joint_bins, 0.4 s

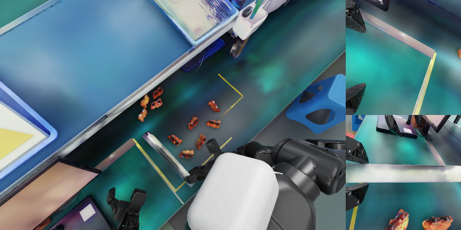R joints 40 -42 22 -145 -77 31 -28, 151 4 93, 34 67 -66, 8 -72 -68, 38. L joints 37 71 -1 -155 29 64 12, 294 261 91, 56 -12 -82, -75 -48 -44, 92. Camera 214 40 1007, 22 -19 -96, -65 -76 0

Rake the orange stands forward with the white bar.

130 127 129 128 126 125 126 0 128 128 128 128 128 128 128 254
